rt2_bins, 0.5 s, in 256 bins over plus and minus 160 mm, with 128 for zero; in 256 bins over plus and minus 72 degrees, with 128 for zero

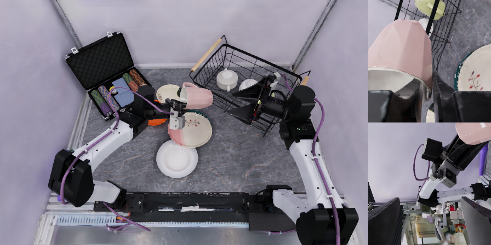R 245 -125 384, 41 91 -3, -5 -1 -100, 84. L 317 21 249, 22 -94 -27, -66 7 -75, 10. Camera -154 7 969, 49 3 -87, 2 -100 -3

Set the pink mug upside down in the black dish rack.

0 128 128 128 128 128 128 0 102 118 161 120 79 107 255
